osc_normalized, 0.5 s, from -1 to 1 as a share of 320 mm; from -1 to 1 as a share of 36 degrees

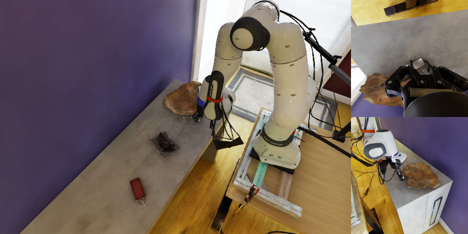R 393 -63 14, 14 -4 -99, 23 97 0, 45. Camera 135 698 1032, 30 -54 -79, -88 -48 0

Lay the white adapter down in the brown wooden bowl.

[-0.034, 0.002, 0.017, 0.007, 0.003, 0.160, 0.90]
